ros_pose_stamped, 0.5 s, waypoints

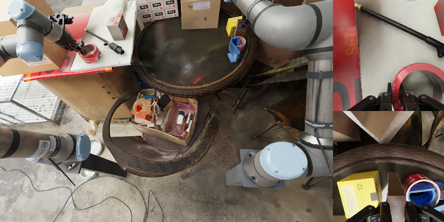R 809 -472 113, 0 4 -100, -100 -1 0, 20. L 496 388 280, 33 -3 -94, -9 -100 -1, 16. Camera -122 -203 848, 43 18 -89, 8 -98 -16
right_pose: {position: {x: 0.8093, y: -0.4722, z: 0.1129}, orientation: {x: -0.710, y: 0.704, z: 0.014, w: 0.015}}
right_gripper: {position: 0.0204}
left_pose: {position: {x: 0.4961, y: 0.3878, z: 0.2800}, orientation: {x: 0.985, y: -0.047, z: 0.167, w: 0.005}}
left_gripper: {position: 0.0160}

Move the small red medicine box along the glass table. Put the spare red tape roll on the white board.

right_pose: {position: {x: 0.8093, y: -0.4722, z: 0.1129}, orientation: {x: -0.709, y: 0.705, z: 0.014, w: 0.015}}
right_gripper: {position: 0.0065}
left_pose: {position: {x: 0.4961, y: 0.3878, z: 0.2772}, orientation: {x: 0.985, y: -0.048, z: 0.165, w: 0.006}}
left_gripper: {position: 0.0059}
